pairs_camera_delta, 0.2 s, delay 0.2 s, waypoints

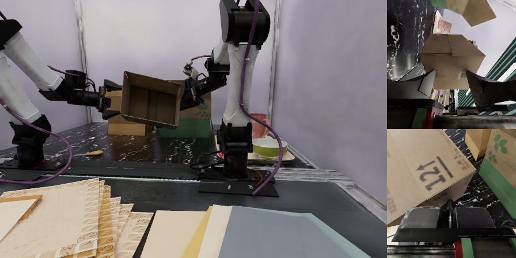R -52 -87 834, -88 34 33, 39 14 91, 0. L -269 -108 819, 95 9 30, 5 -99 12, 86. Camera 250, 0 -98 -20

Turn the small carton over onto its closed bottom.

R: position x=-10 y=-11 z=-13 rotation rx=-11.9 ry=-0.2 rz=+3.5 | L: position x=+3 y=+21 z=+6 rotation rx=-15.5 ry=-7.0 rz=+1.5 grip=+1
